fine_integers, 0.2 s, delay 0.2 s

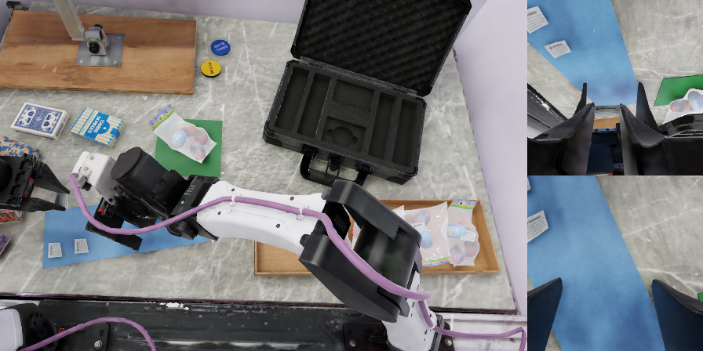R 229 203 36, 17 75 -64, 97 -24 -1, 87. L 226 300 103, 5 -23 -97, 99 -11 7, 26. Camera 13 4 707, 41 -9 -91, 0 -100 9
22894,20271,3626,-19242,-14999,-8937,8671,22633,30012,10316,21926,19499,-1688,2571

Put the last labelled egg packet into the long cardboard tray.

23821,20441,7218,-18935,-14597,-9543,8700,22197,30057,10682,21902,19366,-2091,1972
